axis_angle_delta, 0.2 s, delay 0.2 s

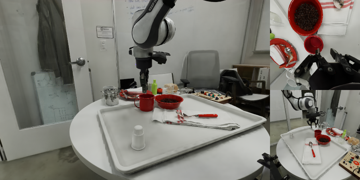R 672 137 138, 15 -13 -98, -75 63 -20, 39. Camera 124 483 300, 86 -45 -25, -47 -88 -3

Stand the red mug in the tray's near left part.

position: 0.6 -0.3 -3.3; rotation: 0.52 -0.53 0.67 0.3; gripper: 4.0
